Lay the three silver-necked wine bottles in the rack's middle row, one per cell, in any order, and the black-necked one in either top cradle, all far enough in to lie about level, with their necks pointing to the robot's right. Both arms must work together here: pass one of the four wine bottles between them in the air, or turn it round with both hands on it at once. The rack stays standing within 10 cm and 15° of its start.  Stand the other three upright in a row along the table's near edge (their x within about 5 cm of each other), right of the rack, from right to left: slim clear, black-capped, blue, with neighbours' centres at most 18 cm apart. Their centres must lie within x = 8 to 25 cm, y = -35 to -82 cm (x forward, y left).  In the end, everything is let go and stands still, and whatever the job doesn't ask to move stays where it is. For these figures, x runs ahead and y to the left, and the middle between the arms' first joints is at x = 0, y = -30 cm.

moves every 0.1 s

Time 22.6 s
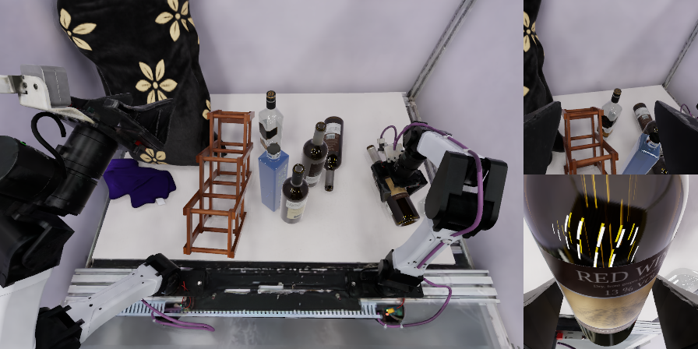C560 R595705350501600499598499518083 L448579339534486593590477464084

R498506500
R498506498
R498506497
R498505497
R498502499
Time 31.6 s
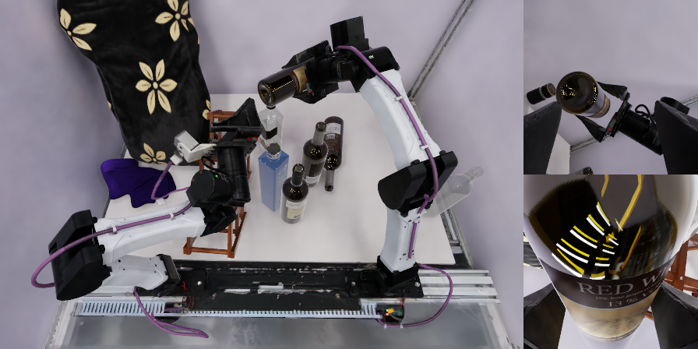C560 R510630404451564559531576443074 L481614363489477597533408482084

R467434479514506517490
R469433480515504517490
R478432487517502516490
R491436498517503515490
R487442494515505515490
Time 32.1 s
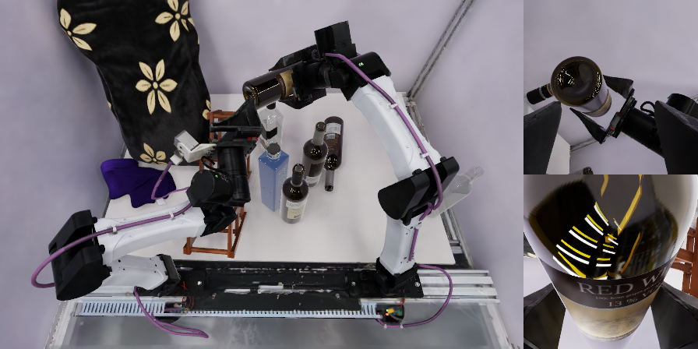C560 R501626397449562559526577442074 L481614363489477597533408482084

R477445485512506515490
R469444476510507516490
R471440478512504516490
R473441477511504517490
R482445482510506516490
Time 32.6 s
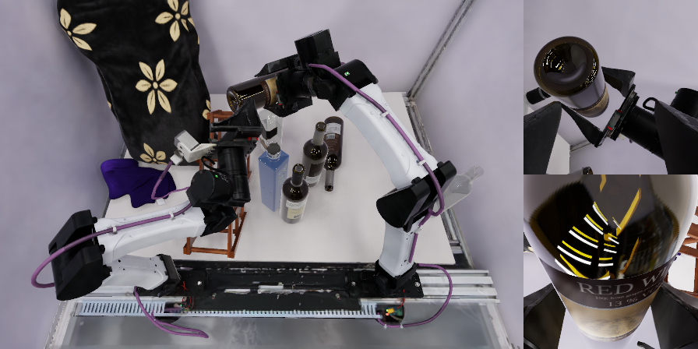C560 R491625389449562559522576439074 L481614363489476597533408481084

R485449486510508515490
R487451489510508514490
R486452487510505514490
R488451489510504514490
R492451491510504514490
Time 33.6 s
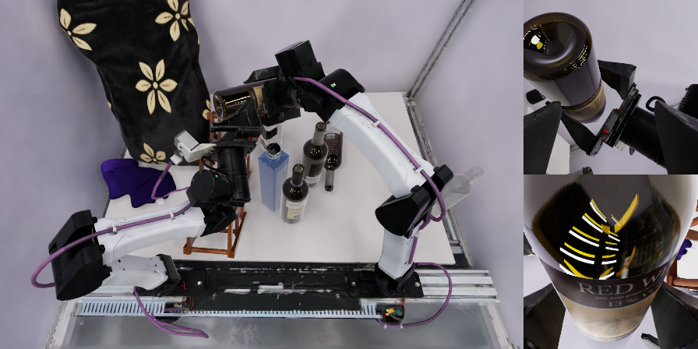C560 R484625383452563561515574435074 L482614363489476597533408481084

R497451495512502513490
R499450497512502513490
R499450498512502513490
R498449498512502513490
R498449498512502513490
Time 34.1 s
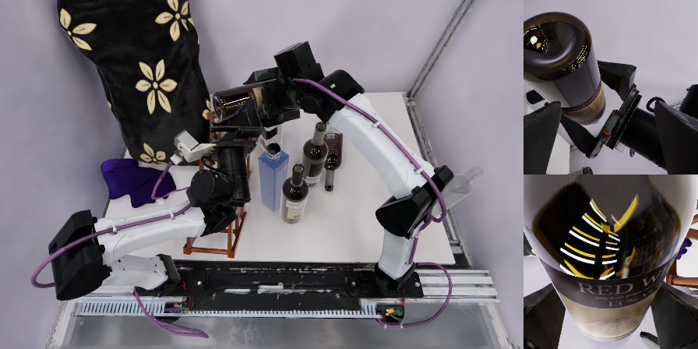C560 R484624382452563561514574434074 L482614363489476597533408481084

R498450499512502513490
R497456500512501512490
R495467504510501510490
R493482508507500506490
R492497510503500503490
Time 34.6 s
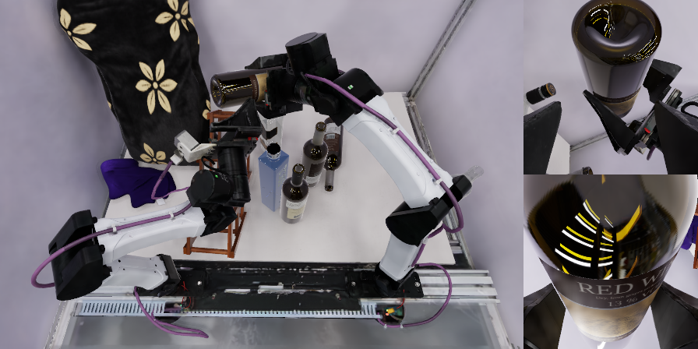C560 R486610380447551568505581442074 L482614363489476597533408481084

R493505509
R493508508
R494509507
R495510506
R497508503
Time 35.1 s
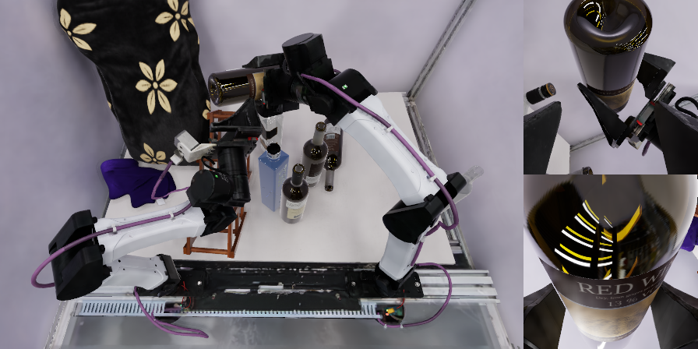C560 R484612382447551568504581442074 L482614363489476597533408481084

hold
R502496498
R502495498
R502495498
R502495498
R502495498
R502495498
R502495498
R502495498
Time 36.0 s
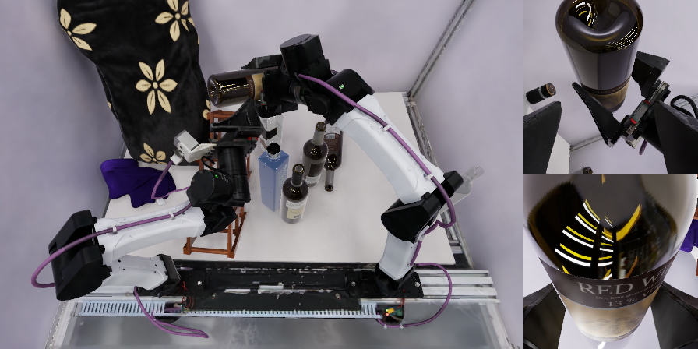C560 R483613382447551568505581442074 L482614363489476597533408481084

R502496498
R502498498
R501500498
R501500498
R502500498
R502499498
R501499499
R501499499
R501499499
R501498499
R501498499
R501498499
L496499509500500501500
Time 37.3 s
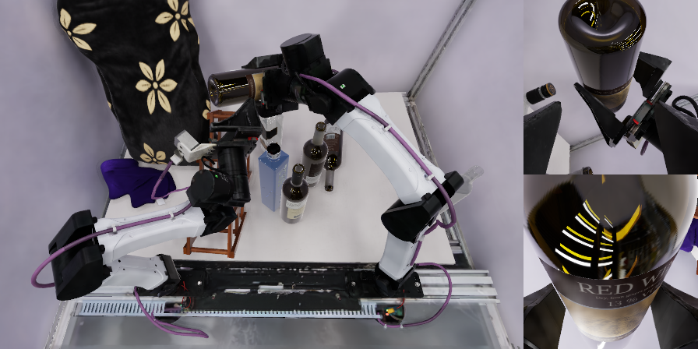C560 R484612382447551568505581442074 L481614363489476597533408481084

L493498519
L491495526
L493493526
R499502500 L499495517500504502500
R499502501 L501497514499504502500
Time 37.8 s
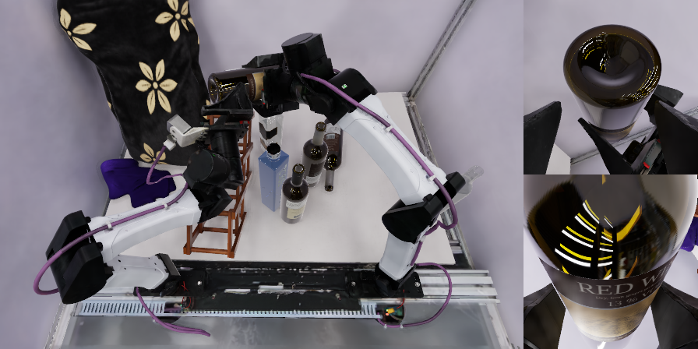C560 R484612382447551568504581442074 L476611372486476596534408481084

R500502501 L501499512499504502500
R500502501 L500496512499503501500
R499502501 L499497510
R499502500 L500498508
R499502500 L500499507
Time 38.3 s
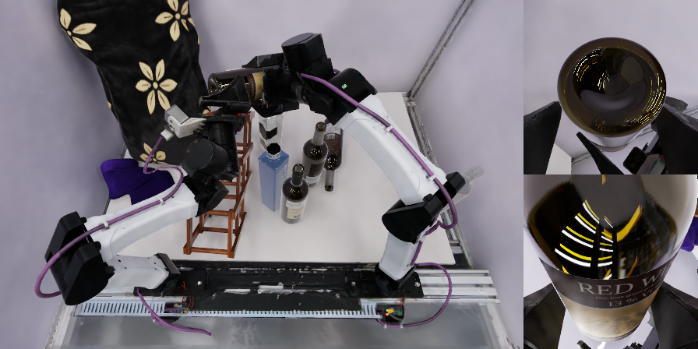C560 R484612382447551568504581442074 L475610376488476596535408481084

R500502501 L499499508
R500502501 L499498508
R500502501 L499499508
R499502500 L500500506
R499502500 L501500503
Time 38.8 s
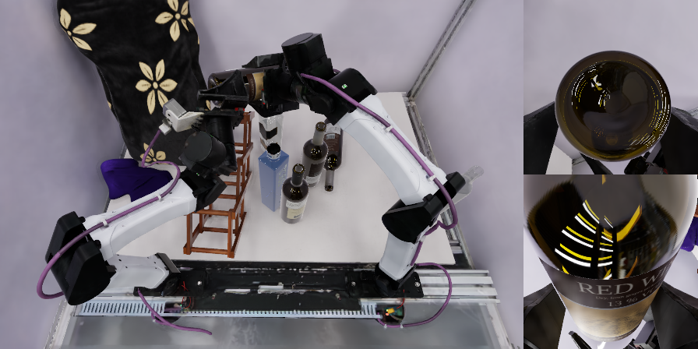C560 R484612382447551568504581442074 L475609379489476596535408481084

R499502501 L501500501
R500502501 L501500501
R500502501
R499502500
R499502500
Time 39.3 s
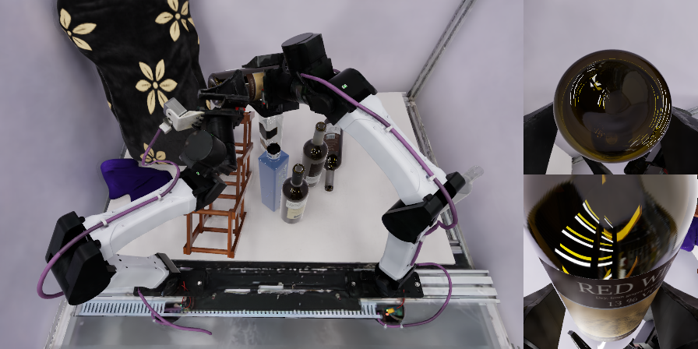C560 R484612382447551568504581442074 L475609379490476597535408481084

R499502500
L500500500500500499460
L500500500500500500460
L498502500499499500460
L498502500499499500460
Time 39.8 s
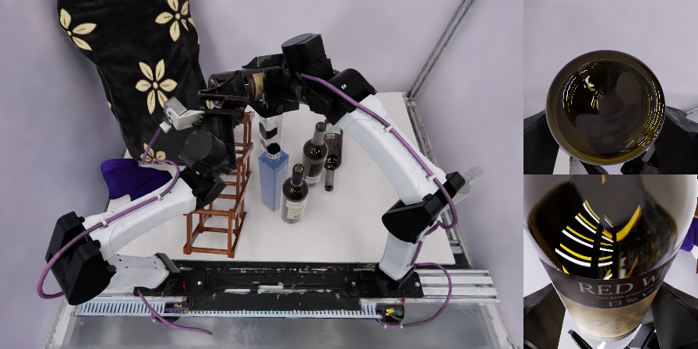C560 R484612382447551568504581442074 L475609379491476597534408480074

L498503500499499500460
L498503500
L498502500
L498502500
L498502500
L498502500
L498502500
L499502500
L499502500
L499502500
L499502500
L499502500
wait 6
R501514500497500496514 L497493498503500497490
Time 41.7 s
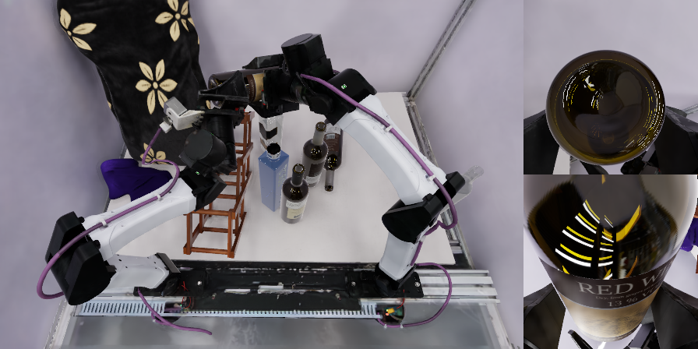C560 R484612382447552567504581441074 L476609379491476597534408481074

R502530498493500493510 L496485495505500494490
R502535498491500491510 L495482494506501492490
R507532492491500491500 L494472491510502489490
R512525486491500491500 L494461489513503486490
R516514481493500493500 L495461488514504486490
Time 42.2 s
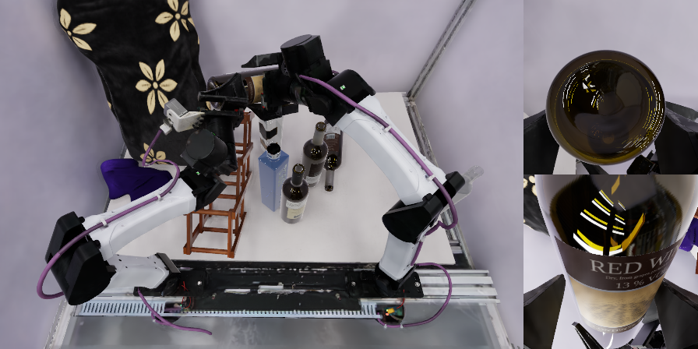C560 R484613381447551567505581442084 L474611379488479597536408484074

R519505477495500494500 L495460488514504486490
R518504478495500494500 L496460488514504487490
R517503480496500495500 L496461489513504487490
R515506484495501495500 L496462489513504488490
R512512488494501495500 L497461489513504488490
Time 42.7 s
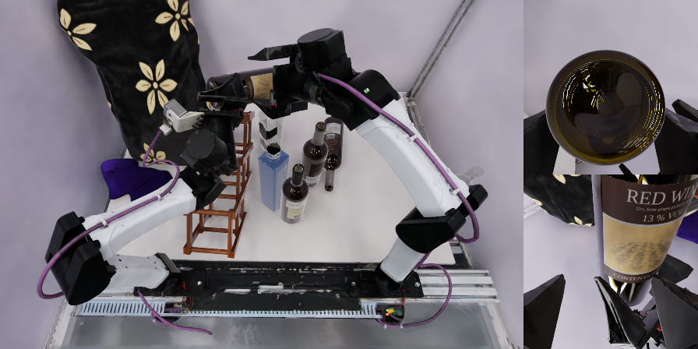C560 R488602375444544570501585447084 L474611379487479597535408485074

R509522491492501493500 L497460488514504487490
R506529494490501492500 L496460488514504487490
R505532495490501491500 L496461489514504487490
R506531494490501491500 L495464490513504488490
R507529493490501491500 L495468491511503490490
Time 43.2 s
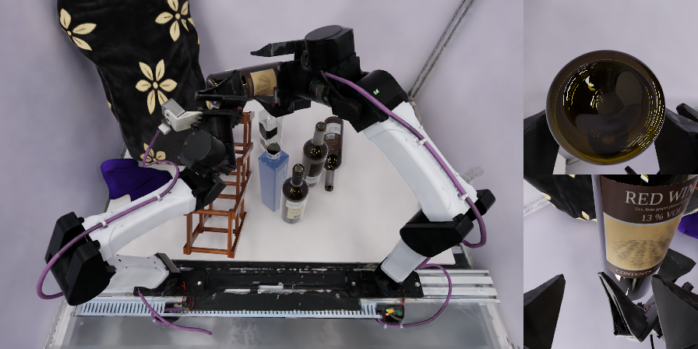C560 R490598373443541571499586449084 L474607378489475596531407479074

R507527492491501492500 L495473492509502491490
R507528493490501492500 L496480494506501493490
R506531494490501491500 L497488497504500495490
R504534496489501491500 L499497500
R503537498489501490500 L501504502
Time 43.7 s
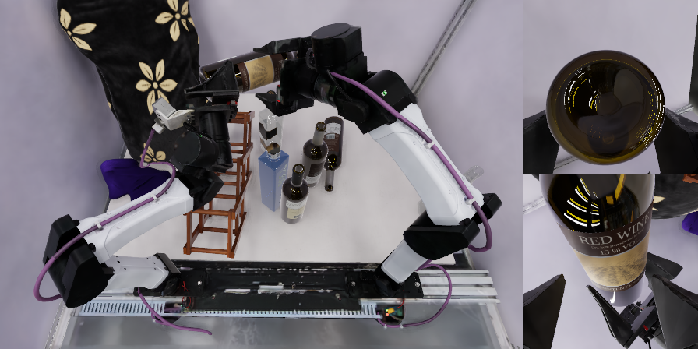C560 R491595372442539572498587451084 L473599376488467594522407471074

R502538498489501490500 L502507503498500502490
R502538498489501490500 L502508503497500502490
R502538498489501490500 L502507503497500502490
R503538499489501490500 L503507503497500503490
R503536499489501490500 L503507503497500503490
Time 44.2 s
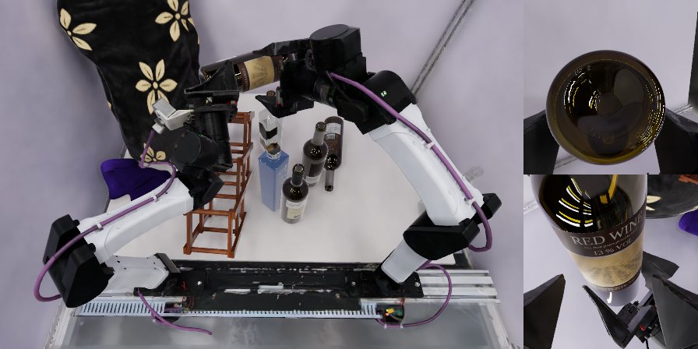C560 R491597371443541571500586449084 L473599376488468594522407471074

R503533500490501491500 L502506502498499503490
R502528501492501493500 L502505502
R501522502494501495500 L501503501
R500514502496501497500 L500503501
R500510501497500497500
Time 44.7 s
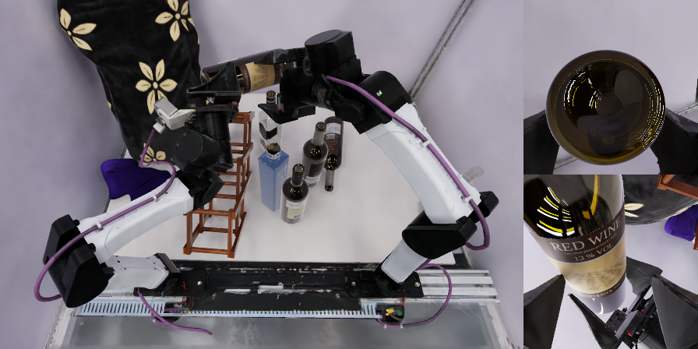C560 R492603371446548569503583444084 L473601377488470595525407473074

R500508500498500498500
R500507500
R499505499 L498497499
R499504498 L498497499501500497490
R499504498 L498497499501500497490
R499504498 L499497499501500497490
R499504498 L498497499501500497490
R499503498 L498496499502500497490
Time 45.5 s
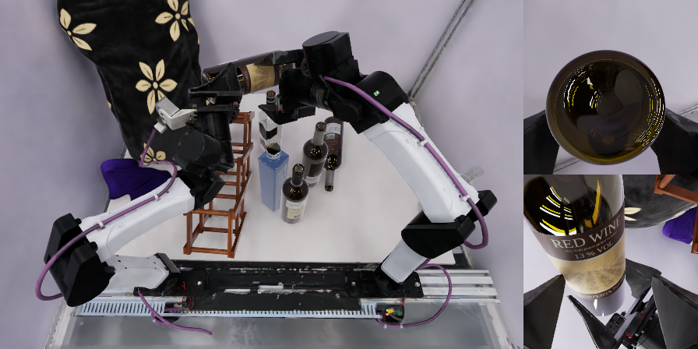C560 R492604372447549569503582443084 L473602377488470595527407475074

R500502498 L498496498502501497490
R500502498 L498495498502501497490
R500502498 L499495498502501498490
R500502498 L499496498502501498490
R500502498 L499496498502501498490
R500502498 L499496498502501498490
R500502498 L500496497502501498490
R500502498 L500496497502501498490
R500502498 L500496498502501498490
R500501498 L498495498
L498495498
L499495498
L494489507502501496490
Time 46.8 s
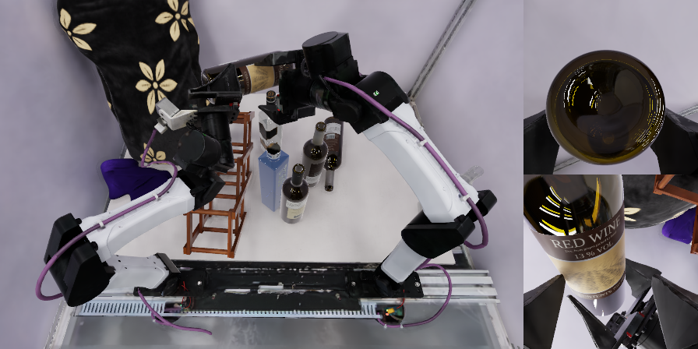C560 R492604372447550569503582443084 L473603377488471595526407475074

L489483517502500494490
L486471523502501491490
L483461527502501489490
R501497503 L486457525501503490490
R500487507505502503500 L493464515498507493490
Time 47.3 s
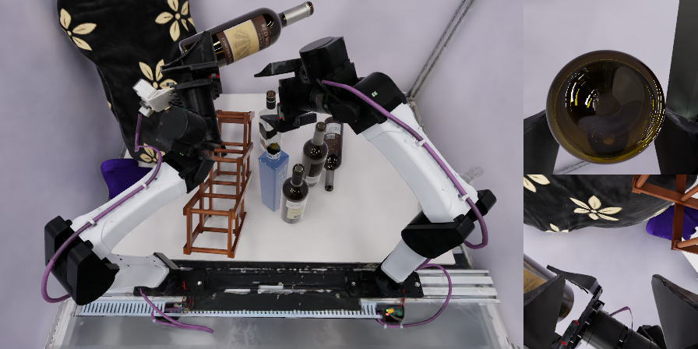C560 R492609369448557564509578438084 L464584382482462591506407463074

R499481509506502505500 L501481512492509499490
R498481509507502505500 L506492510488510503490
R499481509506502505500 L505493500487510505490
R499482508506502505500 L503489489488511504490
R500485506505502503500 L499487481489510503490
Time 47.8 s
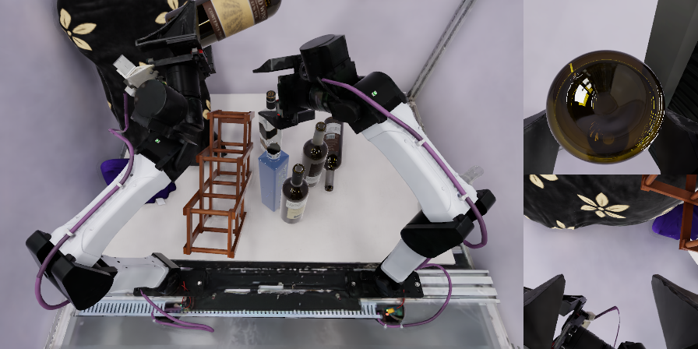C560 R491607370446553566507580441084 L464571380492462592491408462074

R501490504503502502500 L498486474490511503490
R502495503 L499489472490511503490
R502499501 L502496474489510505490
R502502501 L505503475488510507490
R501503500 L508508475488511508490
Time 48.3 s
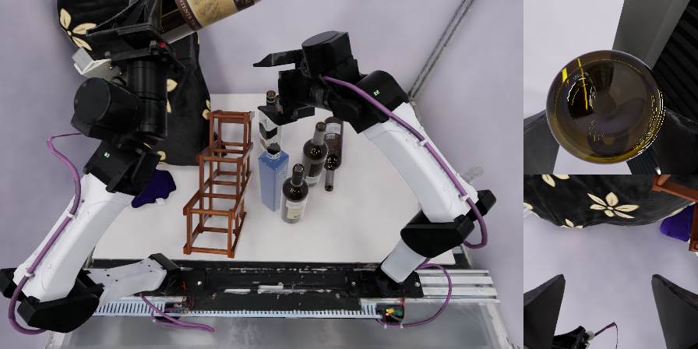C560 R491604371446550568505582443084 L460556364503459591477411461074

R500503499 L512512475487512510490
R500503499 L513517473487512512490
R500503499 L514520471488512514490
R501503500 L514524471488512515490
R500503499 L516531471489512518490
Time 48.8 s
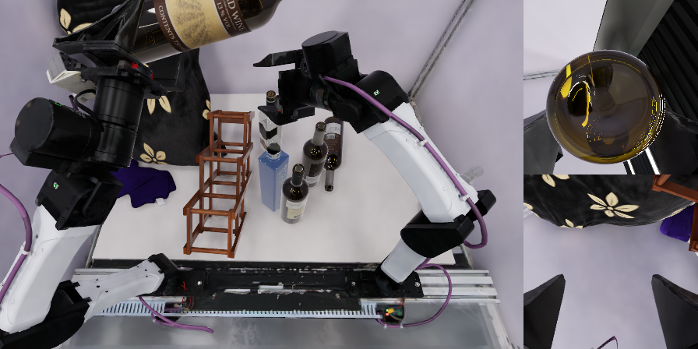C560 R491604371446550568505582443084 L461552346523460589470410467074

R500503499 L518537473489511520490
R500503499 L520542477489510522490
R501503500 L525552483490508526490
R501503500 L530562489490506531490
R500503499 L532565498491503532490
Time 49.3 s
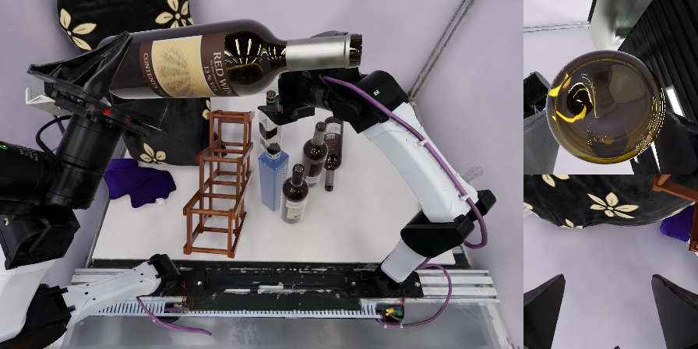C560 R491604371446550568505582443084 L463554327544461581470409473074

R500503499 L538574507491500535490
R500502499 L533566518492495531490
R500502500 L536572520493494534490
L533570519494493533490
R502500497502498499500 L535572518495493534490
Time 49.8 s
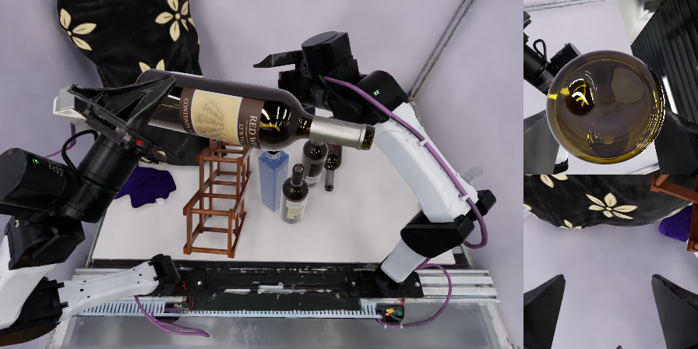C560 R491605371447551568505582443084 L472566324556472578485404476074

R504499495505497498500 L536574519496492535490
R506497493507495497500 L535574521498490535490
R509485487513492497500 L536575522498489536490
R508473487514493500500 L528563521499489531490
R511469485517491500500 L528560521500489530490
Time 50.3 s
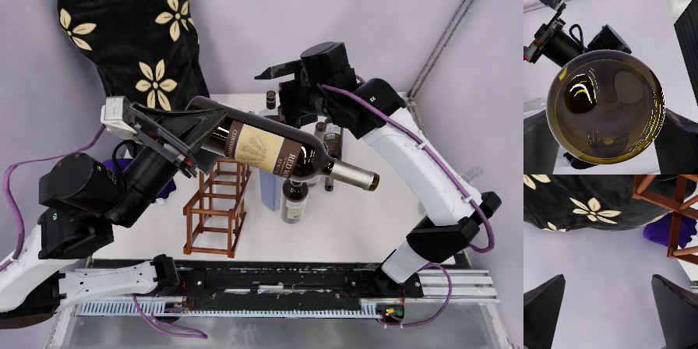C560 R492610369448553567513582444084 L483582326561486578507403477074

R510470485518490500500 L526560520501489530490
R513476482521488497500 L530564519501489531490
R515476479524485496500 L531563519502490531490
R511474482521487497500 L524552518502490526490
R512471481524486497500 L518547517503490524490
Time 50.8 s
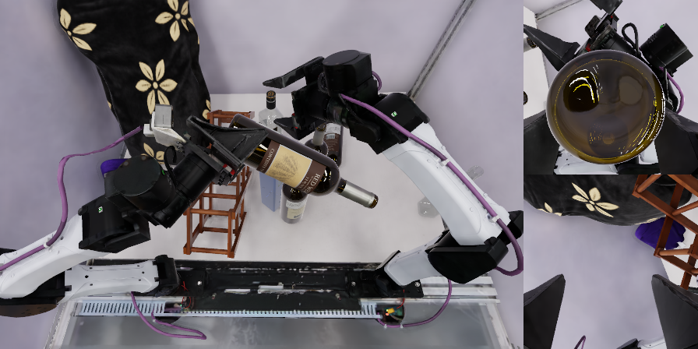C560 R498608364444545569523589460084 L493597329561499579527406478074

R511471480526484496500 L513541515503490522490
R513478476527483494500 L508532513503491518490
R515476474529482493500 L505528512503492516490
R514473472531481494500 L502527511503492515490
R514474471532481494500 L500526510502492515490
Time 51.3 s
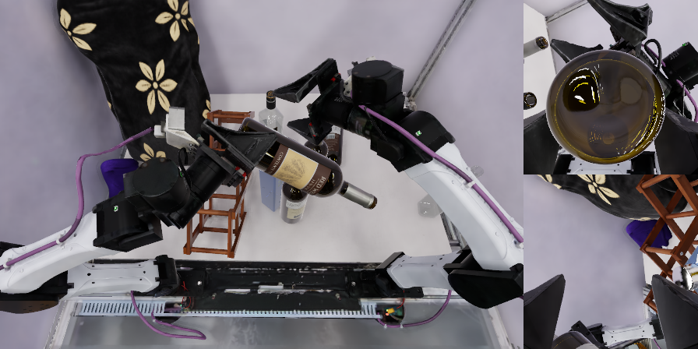C560 R504606357436535569535593486084 L496600330559501581532408478074

R514476471532481493500 L500525510502493515490
R513477471532481493500 L499525509502493515490
R512477471532480493500 L500524509501494514490
R512480471532480493500 L499521507501495512490
R512481470533480492500 L499515505500496509490
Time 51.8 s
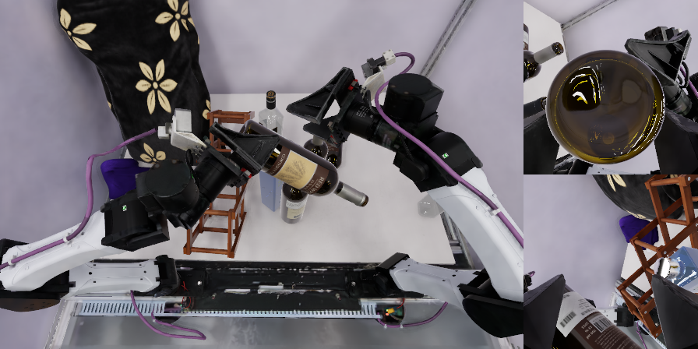C560 R510603348427522564543588519084 L496604332555505583542412478074

R511483468533481492500 L498509502500498505490
R510483467533481492500 L498504500
R510484466533481493500
R510486467533481493500
R509488467533481492500
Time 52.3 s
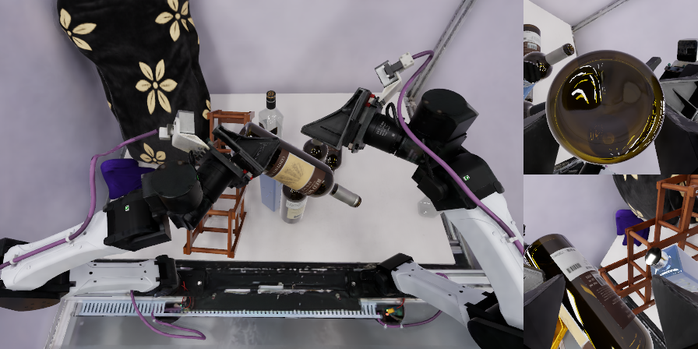C560 R516602338418512556545574551084 L496606332553507584546414478074

R508490466533481492500 L499498499
R507491466533481492500 L499498499
R507493466532481492500 L499498499
R507494467532481492500 L499498499
R505497468532481492500
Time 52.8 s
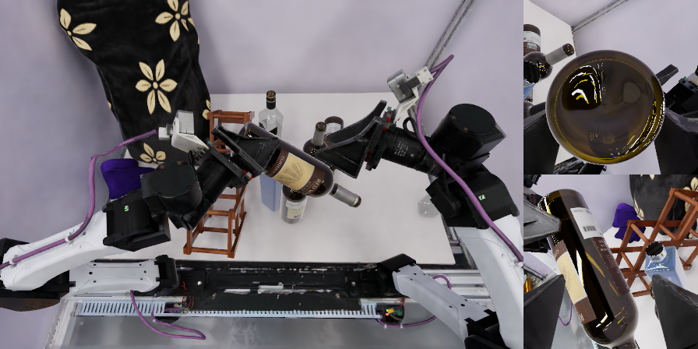C560 R520602328410504543539550577084 L495606332553507584545414478074

R504501471530482492500
R501501476525485494500
R500501480522487495500
R499502484519488496500
R499503486517489496500
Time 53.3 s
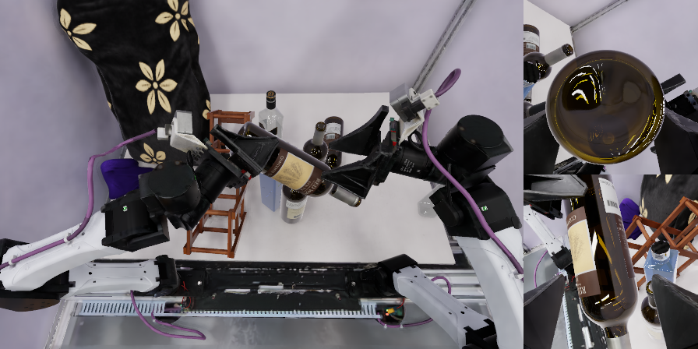C560 R521605322405502531530530591084 L495606332553507584545413478074

R500502488516491497500
R499502489515492498500
R499503490514493498500
R498503491513493498500
R498501493511494499500
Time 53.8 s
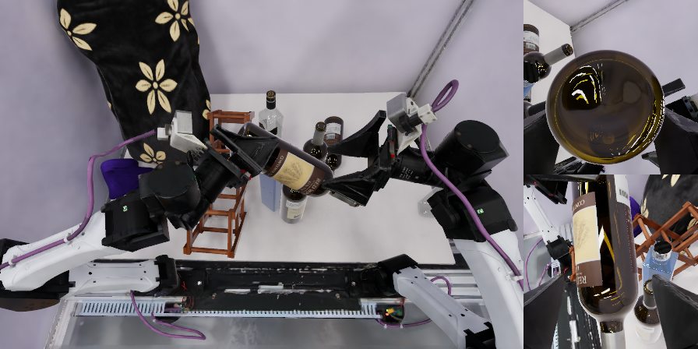C560 R521608320403502525525519595084 L495606332553507584545413479074

R498499494509495499500
R499498495507496500500
R500496494506496500500
R500496494506497500500
R499496494505497500500
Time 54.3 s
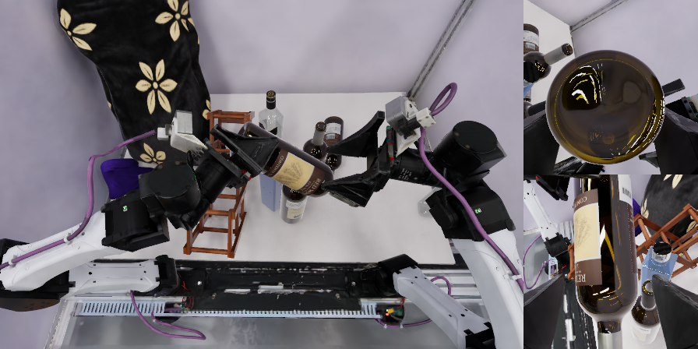C560 R521608319403502524524516596084 L495606332553507584545413479074

R499497495504497500500
R500497497503498500500
R500498498
hold
hold
